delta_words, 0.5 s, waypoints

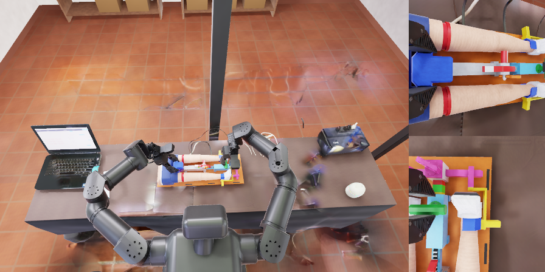R 137 1236 585, -1 100 0, -100 -1 -7, 28. L -170 1237 567, 50 86 3, 4 1 -100, 52. Camera 1339, 0 84 54, 100 0 0

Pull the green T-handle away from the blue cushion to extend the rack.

R right 21 down 4 away 3 tipright 2 close 2 L left 6 down 2 away 1 ccw 1 tipleft 1 close 11
